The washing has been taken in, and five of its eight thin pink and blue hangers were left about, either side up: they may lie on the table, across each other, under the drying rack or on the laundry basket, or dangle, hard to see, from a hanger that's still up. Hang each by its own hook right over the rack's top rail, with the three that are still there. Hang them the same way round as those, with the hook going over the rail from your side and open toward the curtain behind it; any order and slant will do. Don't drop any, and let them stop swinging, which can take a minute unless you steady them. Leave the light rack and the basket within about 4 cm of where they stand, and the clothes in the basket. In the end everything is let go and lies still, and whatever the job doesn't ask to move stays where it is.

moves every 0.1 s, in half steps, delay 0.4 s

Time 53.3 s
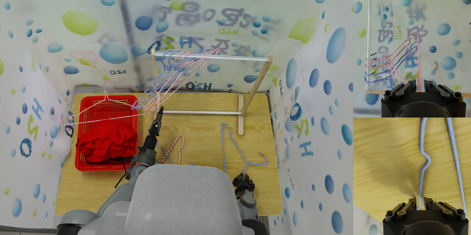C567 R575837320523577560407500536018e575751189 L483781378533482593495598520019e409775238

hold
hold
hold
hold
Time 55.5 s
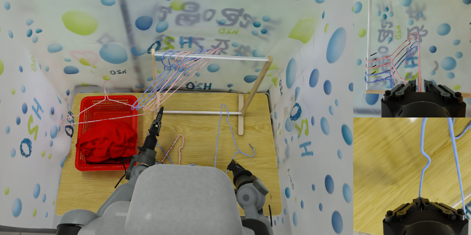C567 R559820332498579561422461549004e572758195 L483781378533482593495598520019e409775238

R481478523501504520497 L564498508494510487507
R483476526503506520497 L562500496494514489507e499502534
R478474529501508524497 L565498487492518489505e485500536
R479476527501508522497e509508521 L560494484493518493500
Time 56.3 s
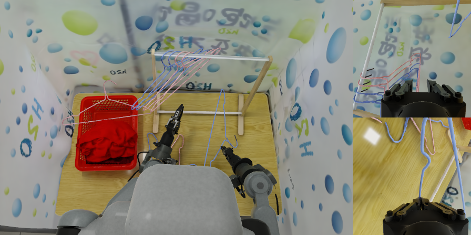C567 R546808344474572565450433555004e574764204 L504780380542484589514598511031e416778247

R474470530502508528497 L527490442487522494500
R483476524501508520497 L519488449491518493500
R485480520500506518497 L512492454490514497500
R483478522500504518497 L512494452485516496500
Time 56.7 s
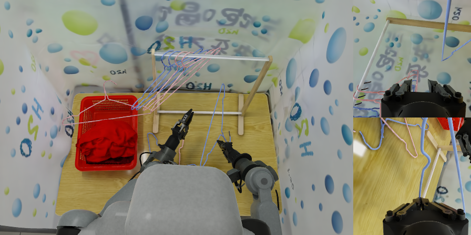C567 R541803349466566567465425556004e575766208 L514778373554486583522598502036e413777248

R487480522500504516497 L510490454487516496500
R492486515501504510497 L505494473494508499500
R499496506e510496501 L503494479496506499500
Re516494500 L505498477494506499500
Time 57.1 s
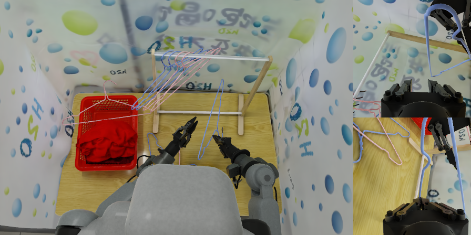C567 R536798354457559569482420558004e571769212 L518777362565492576525596489036e405775245

R500502498 L505496477494506499500
R500502498 L506496481494506499500
L504498483494504499500
L504498483496504499500
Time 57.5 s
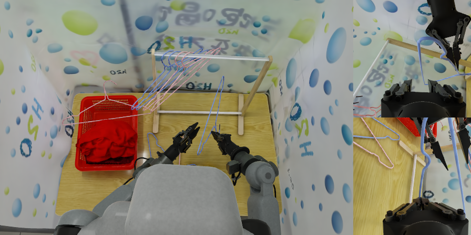C567 R534795357456556570488419557004e571770214 L520776356570495572525595482036e401773244

L504498483496504499500
L504500485496504499500
L503500490
L501502496
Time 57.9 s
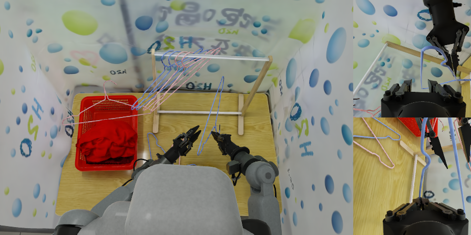C567 R534796356456556570488419558004e571770214 L520775352572498569525594477036e400772243

hold
hold
hold
hold
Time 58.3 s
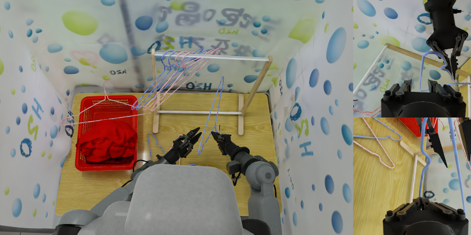C567 R534796356456556570488419558004e572770214 L521774350573498568526593475036e399772242

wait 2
L512502513
L521504521
L522504525498500500500
L517506520
L512502517
L512504513
L512502513
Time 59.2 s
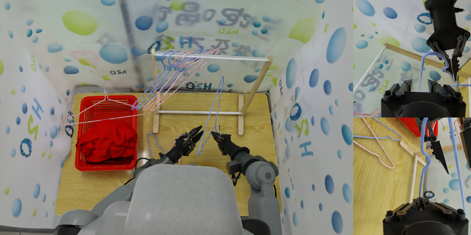C567 R534796356456556570488419558004e572770214 L523774352574498568526593474036e401773244

L510502513
L510502513
L510504511
L505502507500500500464
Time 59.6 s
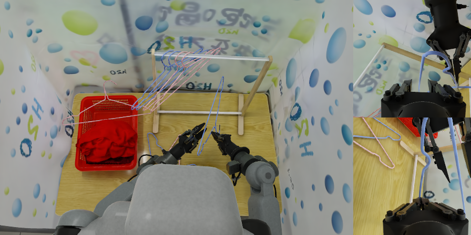C567 R534796356456556570488419558004e572770214 L527775355574499567526593473036e405774247

L501502504500500502464
L498502502500500500476
L498500502500498500495
hold
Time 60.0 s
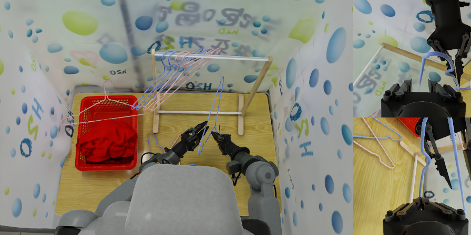C567 R534796356456556570488419558004e572770214 L529775357574499567526593473030e407775249

hold
hold
hold
hold
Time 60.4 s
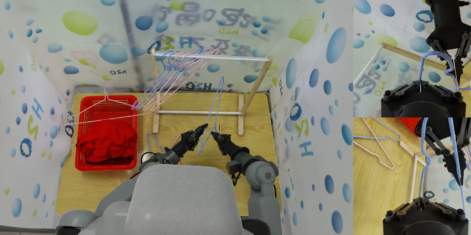C567 R534796356455556570488419558004e572770214 L529775357574499567525593473004e407775249

hold
hold
R500500500500500500517
R500500500500500500517
R500500500500500500513
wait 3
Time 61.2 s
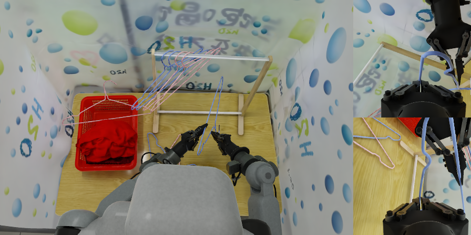C567 R534796356455556570488419558011e572770214 L529775357573500568525593473004e407775249

hold
R508488487
R517478474
R525470460
R528468456
R538484451493500495500 L496500503497502492496
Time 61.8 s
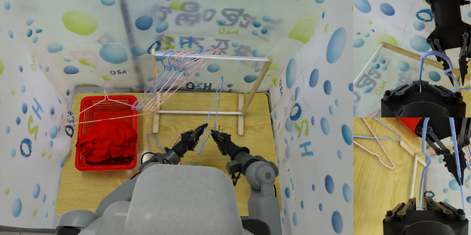C567 R534795356455556570488419558019e572769213 L529775357573500568525593473004e407775249

R547500445487500492500 L495498505492502487496
R537502461489500493500 L493506507493498491496
R539502461491502493500 L491502509488498483496
R544504452487502492500 L489500511480500474496
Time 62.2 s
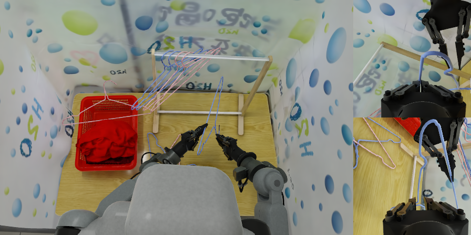C567 R539790348455557569488420558019e574765206 L529775357574499568527592473004e407775249

R533504461489500493500e525470478 L487500512488500483496
R514498486e517482490 L487500512487498481496
R504500497 L485500512482498470496
L484502514480500468496
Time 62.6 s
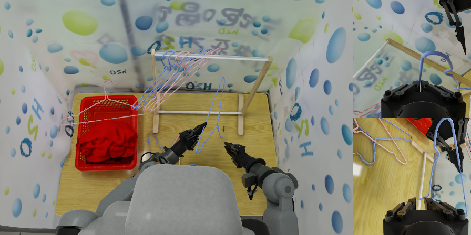C567 R546790341458563565485424564019e578760202 L528774358574496567535588467004e408776247

L482504517478500471496e504500497
L480500517478498469496
L482500515480500468496
L482502515480500468496
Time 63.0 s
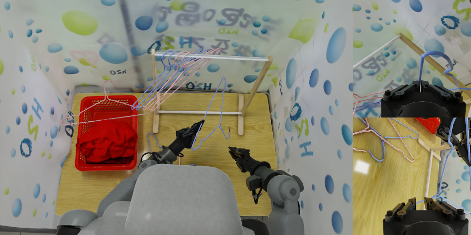C567 R551790336460567562483428567019e581757199 L525773360572490568550575458004e410776245

L482502517478498471496
L484502514478498469496e500500502
L484500514480500468496e495500507
L486502514480502470496
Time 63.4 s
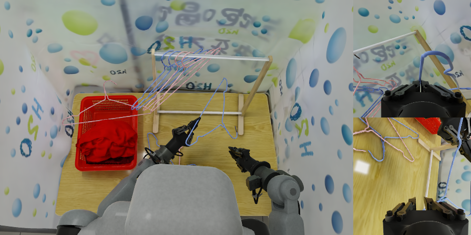C567 R551790336460567562483428567019e581757199 L521772363569483570567550446004e412777244

L484498514480500468496
L482500515480498468496
L481504513480500468496e499500504
L482502515480500468496e493498509
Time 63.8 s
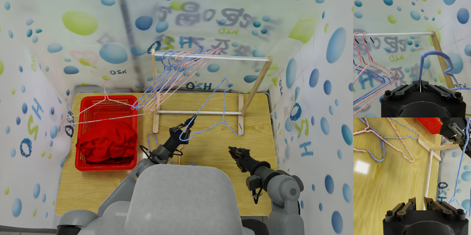C567 R551790336460567562483428567019e581757199 L518771366565479573576527441004e412777243

L486502514480500470496
L487498512480500470496
L483498512480500468496
L482500515480500468496e495500507
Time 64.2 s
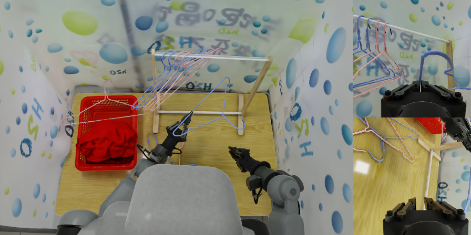C567 R551790336460567562483428567019e581757199 L513770369558475577579495439004e414777242

L482500515480500468496e491498509
L485500512480502470496
L487498512480502468496
L484498514480500468496
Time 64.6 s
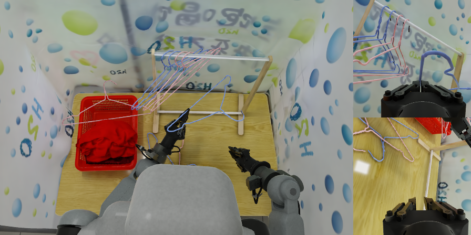C567 R551790336460567562483428567019e581757199 L510769372552474581574467442004e416777242

L484498514480500468496e497500504
L481496513480500468496e491498509
L485494512482500468496
L487494512482502468496
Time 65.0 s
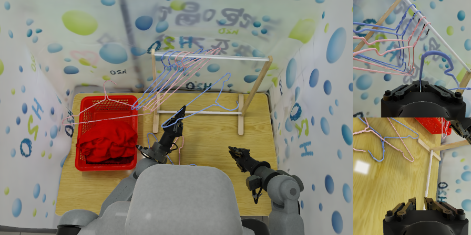C567 R551790336460567562483428567019e581757199 L506768375546475585563442449004e416778242

L484496514480502468496e499500504
L480496517480500468496e493498507
L484494514482500468496
L484494514482502468496
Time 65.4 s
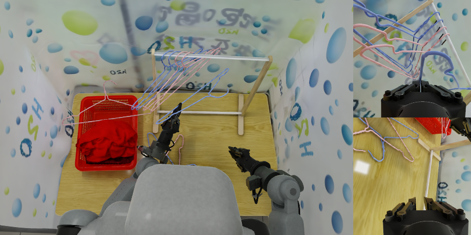C567 R551790336460567562483428567019e581757199 L502768378540478589546421459004e416778243

L480494515480500468496e497500504
L480494515482500472496e489498508
L487492510487502478496
L489494510489502481496
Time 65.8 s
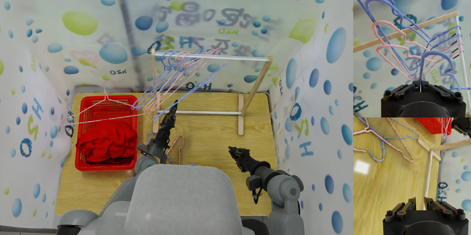C567 R551790336460567562483428567019e581757199 L498768382536483592525407473004e416778243

L493496507494500489496
L493498505494500489496e482496515
L491500505490500485496e476496515
L493494507492502487496
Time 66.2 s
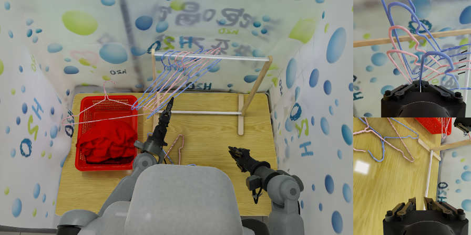C567 R551790336460567562483428567019e581757199 L494767385533488594506401485004e416778243

L497494506492502487496
L497496504497500492496
L500494502e493498507
Le491498507
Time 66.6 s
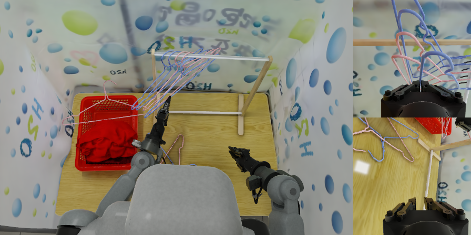C567 R551790336460567562483428567019e581757199 L491767386532490594496400491004e414777244

hold
L504502499
L504502499
L504502499
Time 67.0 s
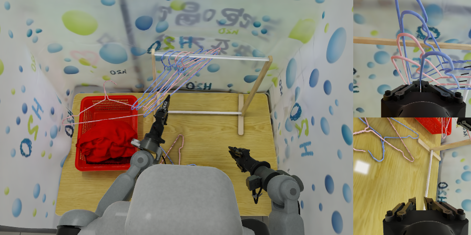C567 R551790336460567562483428567019e581757199 L490767387531491595491401493004e414777245

hold
hold
hold
L523502519
L541502539
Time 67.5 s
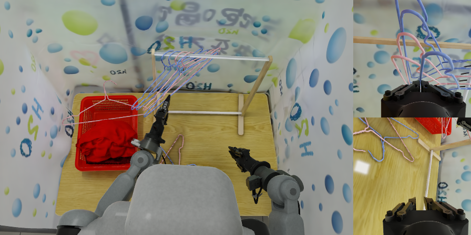C567 R551790336460567562483428567019e581757199 L491767387532491594491401493004e413777245

L544502541498500502496
L528506531e504502548
L518516518e491498538
L514524512
L511530509
L507522509
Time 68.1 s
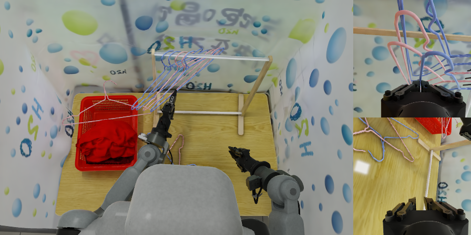C567 R551790336460567562483428567019e581757199 L498767393532492594492401494004e419779252

L507518507e489496522
L504514503e483494522
L504514501
L502516502
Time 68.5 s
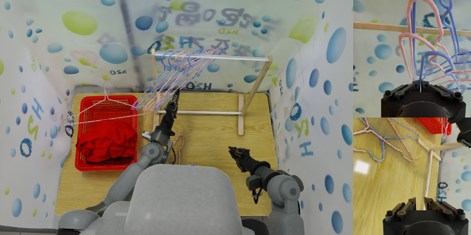C567 R551790336460567562483428567019e581757199 L500771396532492594492401494004e419779257

L503516504
L502510502e488496516
L502504500e486496514
hold
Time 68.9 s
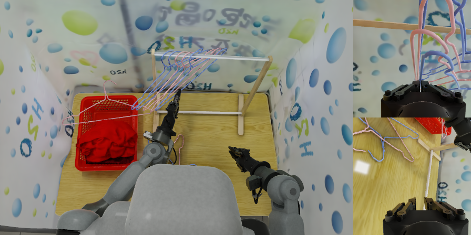C567 R551790336460567562483428567019e581757199 L501774397532492594492400494004e417778260

hold
hold
hold
hold
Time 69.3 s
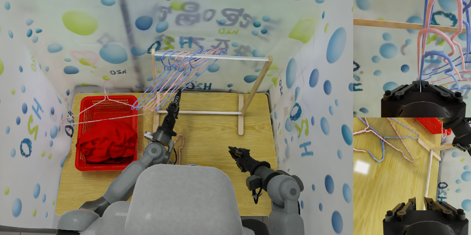C567 R551790336460567562483428567019e581757199 L502775397532492594492401494004e416778262

hold
L498502500500500500516
L498502500500500500516
L498502500500500500513
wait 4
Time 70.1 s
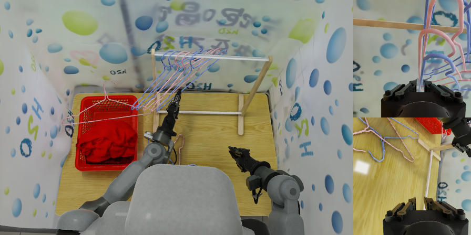C567 R551790336460567562483428567019e581757199 L502776397532492594492400494016e416778262

hold
hold
hold
hold
R500506472492504501500 L493502475
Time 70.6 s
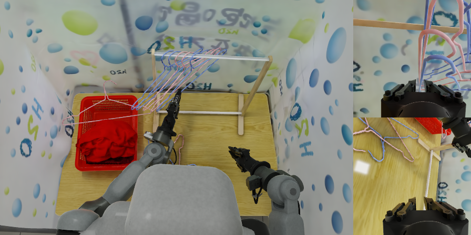C567 R551790336460567562483428567019e581756199 L502776397532492594492400494019e415778261

R503512445486506504500 L483504450
R503514429482506504500 L482500442502498502500
R506516423478506505500 L486492443506496503500
R503512431480506505500 L491492449506498503500
R505508463490504501500e507468475 L486488443514494512500
R502502488e513478488 L480476438521490519500
R501502494 L489484449514494514500
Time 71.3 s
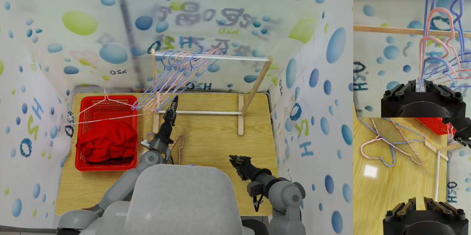C567 R551792327460571558487433573019e579753194 L498777390531492595493400493019e412777255

L480480454517496518500e495494450
L469472452524494525500e492490439
L458480457522492527500
L457476465520494530500
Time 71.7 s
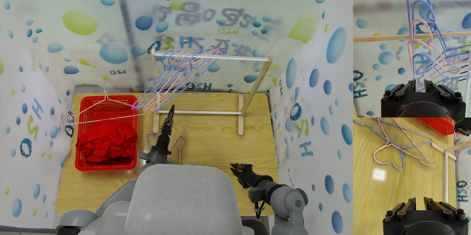C567 R551793319460575553490439579019e580748188 L494774377527484595504402482019e407775246

L456476474520496532500e474480459
Re510492499 L458476475520498532500e485482451
Re510492501 L453482480518494532500
L455482482521494534500
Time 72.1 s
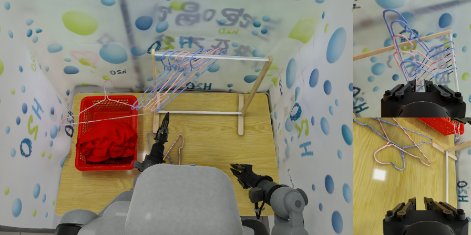C567 R551793319460575553490439579019e580747188 L489771368527475593521407469019e404773238

L459484481518496532505e485480464
L459488481516496532505e498484454
L457488481516492532500
L459490483519492534500
